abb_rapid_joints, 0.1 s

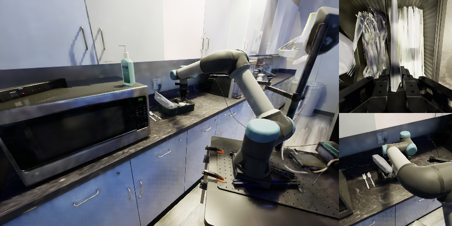R joints -43 -136 -61 -75 -270 0, 625 470 102, -3 -3 -100, 73 -69 0, 16. Camera -595 225 519, 87 27 -41, 30 -95 0
MoveAbsJ [-43.1,-135.7,-61.4,-74.9,-270.0,0.3], vmax, fine, tool0;
g_MoveTo 15.9;

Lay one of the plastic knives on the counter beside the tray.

MoveAbsJ [-43.2,-134.1,-63.2,-72.9,-269.9,0.3], vmax, fine, tool0;
g_MoveTo 0.5;
